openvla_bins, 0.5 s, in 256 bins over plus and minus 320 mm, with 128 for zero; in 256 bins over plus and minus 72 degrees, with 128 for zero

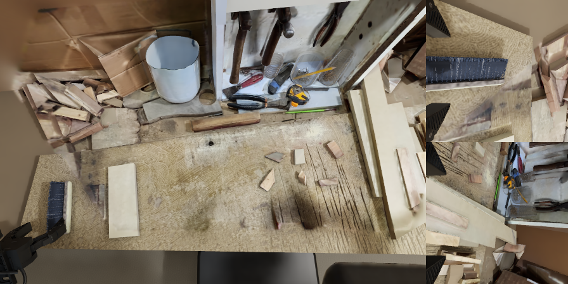R 671 132 608, -26 -50 82, 94 -32 11, 108. L -504 246 757, -7 -21 97, 99 -13 4, 93. Camera 864, -1 -36 -93

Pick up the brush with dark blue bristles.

128 128 128 128 128 128 255 127 124 148 128 127 126 96
